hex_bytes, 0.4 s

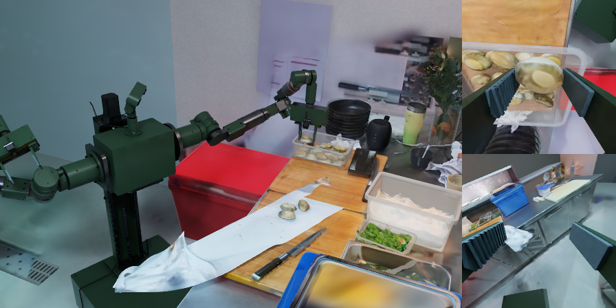R -630 741 1265, 58 38 -72, -82 28 -50, 86. L 333 930 1881, 0 100 0, -91 0 41, 56. Base. Head 48 29. Camera 1067, 0 47 88, 100 0 0

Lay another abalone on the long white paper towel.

80080080080080080000FC4C7D257C81B81D87D6B0800800806800800
